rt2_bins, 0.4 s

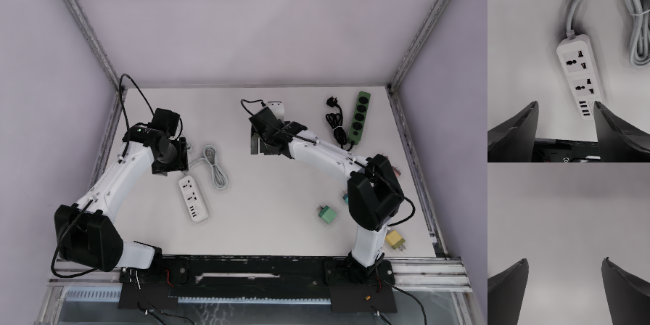R 375 -46 124, 64 5 -76, 5 -100 -2, 69. L 273 248 150, 35 4 -94, 11 -99 0, 50. Camera -152 10 945, 49 3 -87, 1 -100 -3

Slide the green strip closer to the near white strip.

0 144 94 126 128 131 119 45 128 128 128 128 128 127 106
